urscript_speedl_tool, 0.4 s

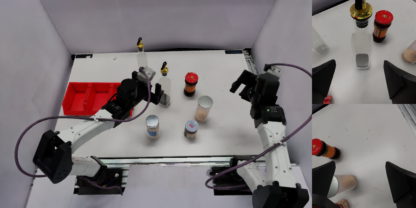R 348 697 502, 16 45 88, 90 29 -31, 86. L -35 721 536, 57 25 78, 81 -1 -58, 86. Camera 952, -3 85 52, 100 4 0

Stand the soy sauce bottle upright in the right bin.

speedl(in_tool([0.000, 0.000, 0.000, 0.00, 0.00, 0.00]), a=5) # right
rq_move(0) # right
speedl(in_tool([-0.003, 0.001, 0.001, -0.01, -0.02, -0.01]), a=5) # left
rq_move(0) # left
